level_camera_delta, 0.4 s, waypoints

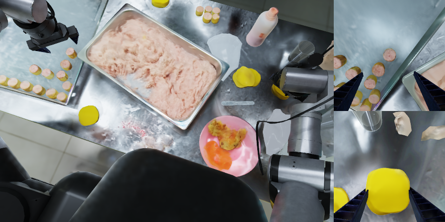R 472 782 328, 33 87 36, 74 -1 -67, 75. L -402 697 465, -10 97 24, 92 0 38, 103. Camera 807, 0 96 28, 100 0 0

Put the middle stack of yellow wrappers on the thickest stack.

R499440480502500499493 L500500500501501500501
